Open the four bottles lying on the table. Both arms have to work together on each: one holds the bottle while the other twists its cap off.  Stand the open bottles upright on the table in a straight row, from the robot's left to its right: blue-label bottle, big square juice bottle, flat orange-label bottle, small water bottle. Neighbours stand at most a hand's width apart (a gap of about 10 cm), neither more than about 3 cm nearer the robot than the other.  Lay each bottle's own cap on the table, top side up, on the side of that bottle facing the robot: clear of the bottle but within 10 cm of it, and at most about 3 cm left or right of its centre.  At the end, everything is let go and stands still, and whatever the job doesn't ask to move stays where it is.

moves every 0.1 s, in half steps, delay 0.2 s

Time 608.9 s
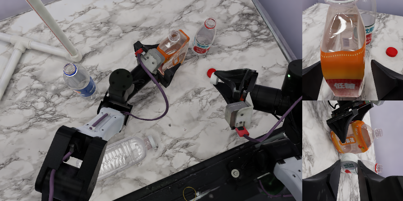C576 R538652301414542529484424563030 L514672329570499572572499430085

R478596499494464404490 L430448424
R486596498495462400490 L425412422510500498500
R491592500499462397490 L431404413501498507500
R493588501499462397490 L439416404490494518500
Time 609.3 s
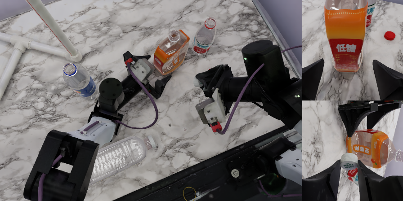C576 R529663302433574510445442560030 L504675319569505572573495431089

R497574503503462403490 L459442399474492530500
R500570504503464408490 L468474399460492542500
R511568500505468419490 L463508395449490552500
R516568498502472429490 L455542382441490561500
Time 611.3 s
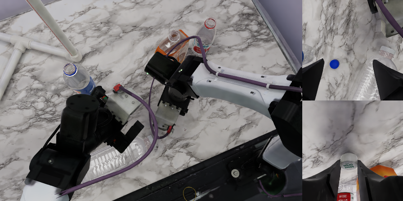C576 R522694304499600502406498535030 L483659280543569558576507435089

R506500496
hold
hold
hold
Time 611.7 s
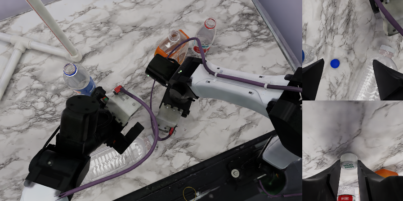C576 R524695303501600500406501535030 L482659279543570558576508435089

R497496501
R497496501
R497496501
R497498501
R497498501
R497496501
R497498501
R497498501
hold
R497498501
hold
R497498501 L501502494494500504500
R497498501 L499504487491500507500
L496506468479504519500
L493506451470508528500
L489510430457514544500
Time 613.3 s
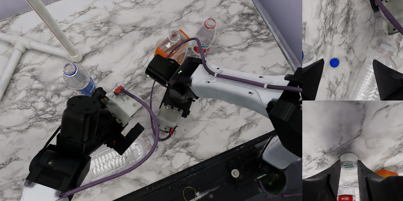C576 R524695303501600500406501534029 L483660278542572556575507435089

L481524409445520557500
R499498502500500500518 L471536391433526569500
R499498502500500500518 L461540379428530576500
R499484502500500500517 L453534382431532573500
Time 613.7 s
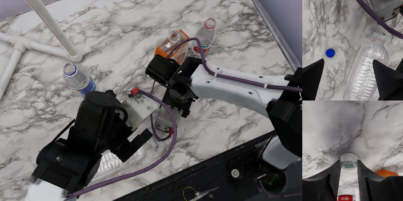C576 R524695303501600500406501534030 L485659271531587539568509427089

R499470502 L451526387437530569500
R506442501500508504500 L452528409452524555500
R513418501502514512500 L456534431464520543500
R535430495500538524500 L463536454475512528500
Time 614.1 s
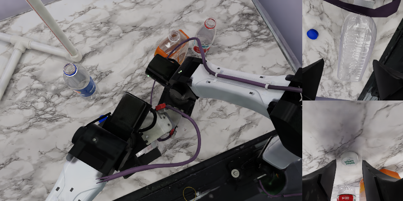C576 R524693303501600500406501535046 L485664258508599511554505416089

R557452490497558536500 L470536469482508521500
R571478483488584543528 L473532473484504517500
R569494477479598548528 L477526477485504515500
R529482482471608546520 L482520481488504512500
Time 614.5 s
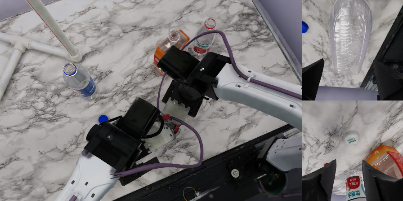C576 R532682302488599505416487553054 L482667255501600505551504414089

R502470486463614545500 L482518481489504510500
R478458486453616538500 L482516481489504510500
R467450486444616534500 L482516481489504510500
R455434487439616530500 L486514483490504509500
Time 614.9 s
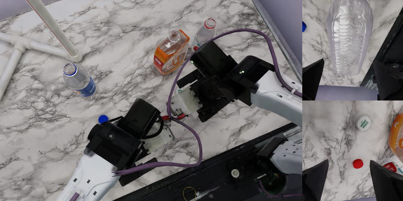C576 R538678300471596504457483589074 L482668254500600505550504414089

R453434484432614525500 L487510484491502507500
R458440477425614518500 L492504488493502506500
R461442474421614516500 L495500491
R464440473420614513500 L498498495
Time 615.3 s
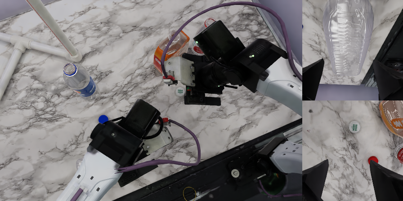C576 R532667300460591501509503600074 L481670253497600502549503413089

R463438475420614513500
R462436477420612513500
R460436481418612513500
R461434483417610514500 L503498503
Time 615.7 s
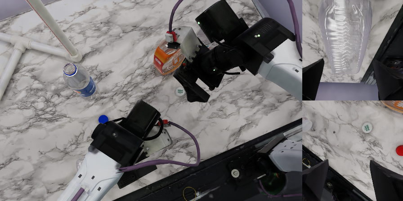C576 R528658298453588496556534576074 L480670252496600500549502413089

R460430487417610514500 L503498503
R459430489417606514500 L503498503
R458428491418602513500 L503498503
R463430495426590514500 L503498503
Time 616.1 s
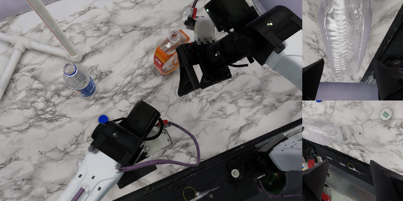C576 R524650295446584492581554523074 L480670252495600500548502413089

R468432497435578513500 L503498503
R476442500451558512500 L501498503
R479452504463542510500 L501498503
R484466506476526509500 L501498503
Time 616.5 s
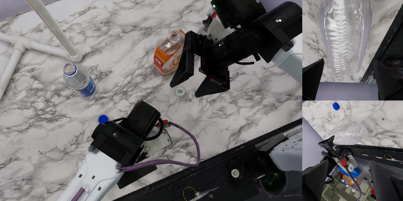C576 R520643293440580490579556474074 L480670252495600500548502413089

R488476508485516509500 L501498503
R492482508492510508500 L501498503
R494484508497506507500 L501498503
R494484508499504508500 L501498503
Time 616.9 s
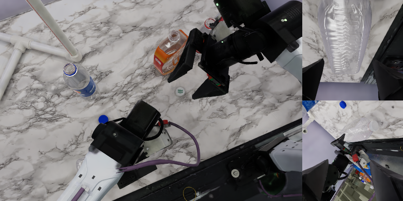C576 R519641292439578489575553461074 L480670252495600500548502413089

R494486508499502508500 L501498503
R494488508499502506500 L501498503
R495490507 L501498503
R495492507
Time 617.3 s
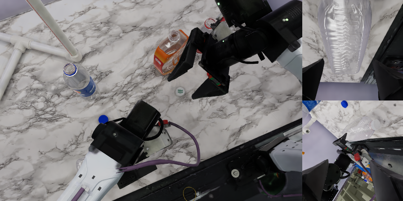C576 R519640293437577489574554459074 L480670252495600500548502413089

R496498505
R498500504
R498504504
R498504504
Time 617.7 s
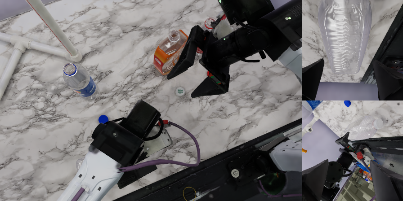C576 R518638293436576489573555459074 L480670252496600500548502413089

R499504502
R499504502
R499504502
R500504500
R500504500
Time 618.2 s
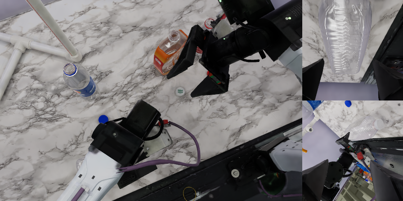C576 R518638294436576489572556460074 L480670252496600500548502413089

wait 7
L500502504500504500500
L499504508500508500500
L496528509500510500500
L494552508500510500500
L494576504497508501500
L490596498497506503500
L490592498495504502500
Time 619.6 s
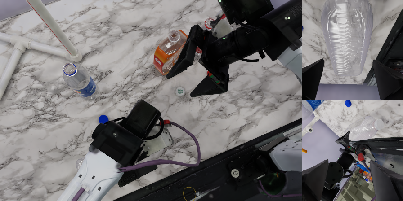C576 R518638294436576489572556460074 L481673253497600502545503411089

L493582501
L494560504
L493548501
L491536496
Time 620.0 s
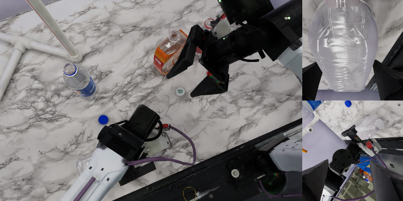C576 R518638294436576489572556460074 L481683254496600501544502410089

L490528493
L487524490496500505500
L486524487494500504500
L486524487493500506500
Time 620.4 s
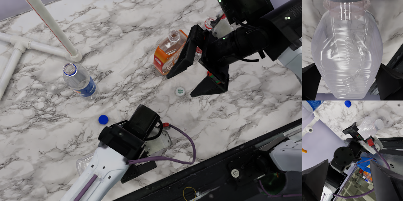C576 R518638294436576490573556460074 L481684255497600503544504410089

L487524485494500504500
L487520485494500504500
L491512492
L496504498499502502460
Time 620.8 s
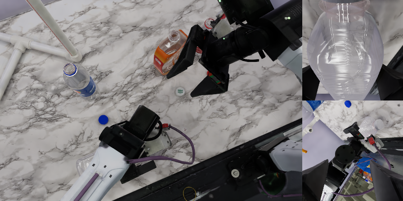C576 R518638294436576490573556460074 L480687253496600500544502410089

L501500503500502500460
L501500503500502500460
L502500501500500500460
L502500501500500500460
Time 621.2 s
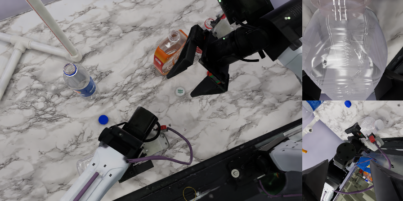C576 R518638294436576490573556459074 L479687253496600500544502410077

L500500500500500500460
L500486500
L500474500
L500446504506500501490
L502418510514500497490
L503412528540500493490
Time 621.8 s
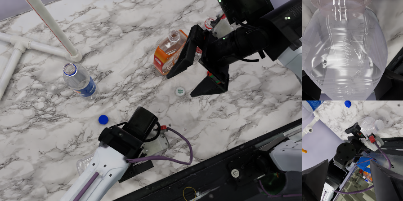C576 R518638294436576490573556459074 L479687253495600500544502410077

L502416540564500488490
L501430553587496485490
L502452562599492484490
L509456576608488482490
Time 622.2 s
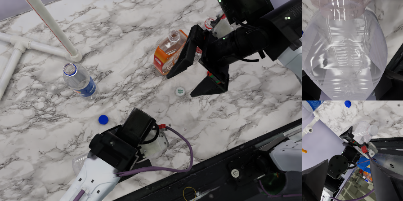C576 R518638294436576490573556459074 L478677255498598520543519412077

L515446591614486478490
R493498495497502501500 L518426599620482474490
R487494490495506502500 L520406605621480472490
R468482473488512508500 L519392602619476471490
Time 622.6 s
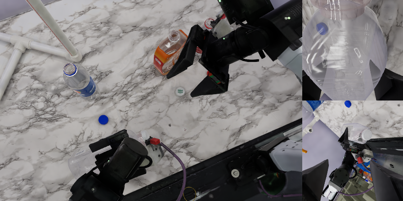C576 R518638294436576489572555459074 L475677259501581558545552427077

R448470458484516513500 L516380599616472470490
R437452444479520517500 L513372591610468467490
R431436442478524521500 L509370580605466465490
R434448456480522520500 L506380566589468467490
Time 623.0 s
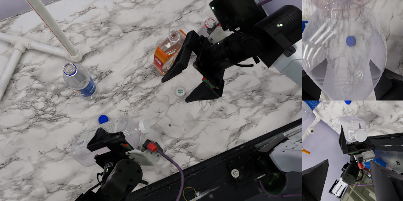C576 R513638288435575487570552451074 L476671269499548588553575460077

R437466468482518516500 L502388551578470466490
R440496483488514512500 L502398536564474469490
R440516492494510508500 L500412524551480472490
R450518500499506506500 L502430512536486477490
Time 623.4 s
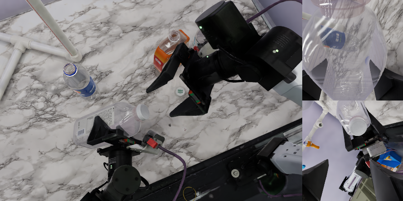C576 R504634281430570486562551441074 L476663277490519598562578491077

R458512506501504507500 L502444505526492481490
R471502511504504506500 L504454502521496483490
R482496507506504507500 L506462501517498486490
R488492503507502505500 L506464501515498487490
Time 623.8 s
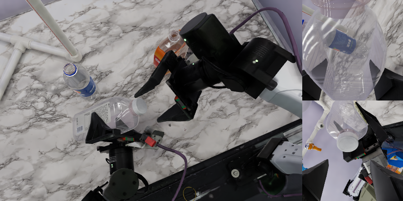C576 R499638280429569485561550438074 L475659279486510599565576502077

R491492500505500504500 L506468501514498489490
R493490501505500504500 L506472501511498490490
R494490499505498504500 L504476500510500491490
R494490499505498504500 L502482501507500494490
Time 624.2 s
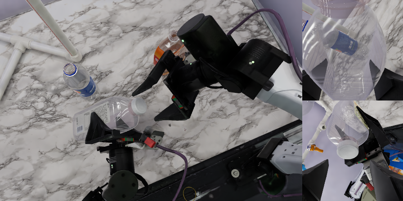C576 R498639281429569487560550437074 L476657279485506599567574505077

R496492500 L502486501504500495490
R497492501 L500492500
R499494502
R500494500
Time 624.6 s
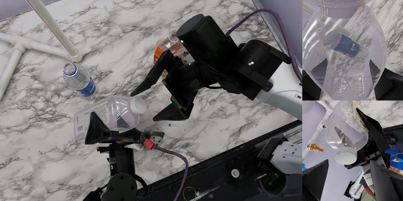C576 R497638281428568487560551438074 L476654279485504599569572508077

R500494500
R500494500 L502504501
R500494500 L502504501
R500494500 L502504501
R500494500 L502504501
R500494500
R500496500
R500494500
R500496500
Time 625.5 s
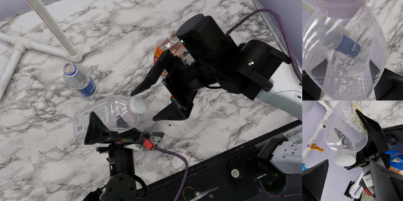C576 R497638281428568487560552438074 L476654279485504599569572508077

R500496500
hold
hold
hold
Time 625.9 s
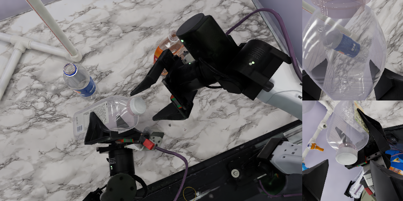C576 R497638281427568487559552439074 L476654278485504599569572508077

R494502499499500502491
R487506499497498501491
R482508501497498503493
R478512501
R481514503
R484514502
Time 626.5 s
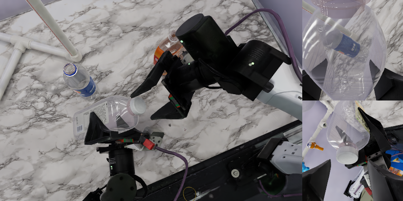C576 R496637281427567487559554440065 L476654278485504599569572507077

R490514502494500499500
R490512502494500499500
R493514501494500499500
R493514501493500497500
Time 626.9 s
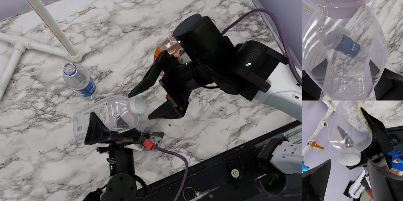C576 R495637281426566487559555440065 L476654278485504599569572508077

R494512499493500497460
R496508498494500499460
R499502497496500500460
R499498497497500501463
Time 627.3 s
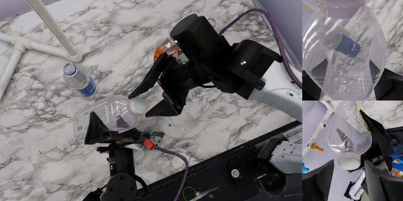C576 R494639281427567486560553439039 L476654279485504599569572508077

R499498497497500501463
R499498497497500501463
R499496497517482505490
R498496499537464510490
